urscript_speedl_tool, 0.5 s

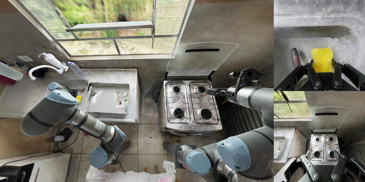R 369 550 211, 1 87 49, 100 1 -4, 87. L -709 1020 341, -1 100 -1, -4 -1 -100, 68. Camera 1083, -8 93 37, 100 8 0

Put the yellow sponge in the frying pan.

speedl(in_tool([0.000, 0.000, 0.000, 0.00, 0.00, 0.00]), a=5) # right
rq_move(1) # right
speedl(in_tool([0.000, -0.002, 0.054, 0.00, 0.00, 0.00]), a=5) # left
rq_move(175) # left
